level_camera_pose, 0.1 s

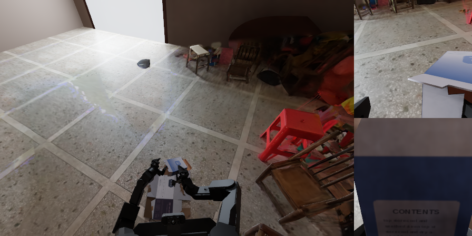R -7 1143 564, -48 1 88, 26 -95 15, 62. L -123 1109 602, 60 19 78, 77 13 -62, 80. Camera 1464, -1 71 70, 100 1 0
R498786391452501588526405515062 L469777401560519578577513438080

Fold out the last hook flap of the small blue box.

R498786391452501588526405515052 L462777404568523570570510429080
